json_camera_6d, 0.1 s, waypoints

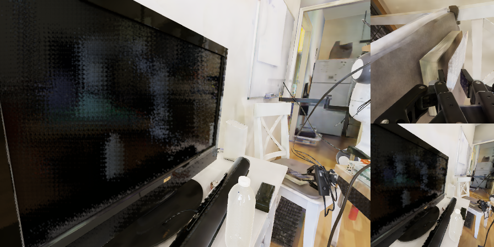R 680 306 1032, -27 24 93, -2 -97 25, 27. Camera 410, 4 -97 -22
{"arm": {"position": [0.680, 0.306, 1.032], "rotation": [-0.963, -0.045, -0.267, -0.023, -0.969, 0.247], "gripper": 0.027}}

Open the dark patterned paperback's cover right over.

{"arm": {"position": [0.672, 0.302, 1.046], "rotation": [-0.961, -0.037, -0.275, -0.033, -0.968, 0.247], "gripper": 0.027}}
